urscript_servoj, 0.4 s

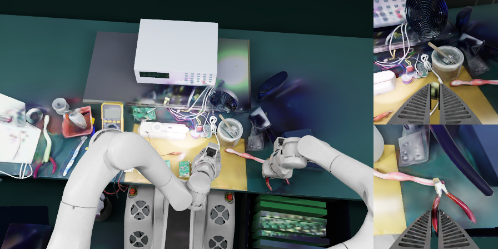R joints 38 -63 -155 -106 145 -37 -37, 414 -345 45, 5 -1 -100, -9 -100 0, 12. L joints -25 -9 141 -119 -152 -43 49, 492 -120 95, 66 -20 -72, -30 -95 -1, 16. Camera 58 -17 1316, 40 0 -92, 5 -100 2
servoj([0.6650, -1.0972, -2.7010, -1.8512, 2.5387, -0.6378, -0.6544]) # right
rq_move(230) # right
servoj([-0.4305, -0.1532, 2.4570, -2.0784, -2.6583, -0.7515, 0.8540]) # left
rq_move(220) # left

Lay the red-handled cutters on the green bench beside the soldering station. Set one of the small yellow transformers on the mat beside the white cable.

servoj([0.6461, -1.1278, -2.6679, -1.7643, 2.4831, -0.7236, -0.6067]) # right
rq_move(255) # right
servoj([-0.3929, -0.2333, 2.5034, -2.0934, -2.5793, -0.7996, 0.8324]) # left
rq_move(254) # left
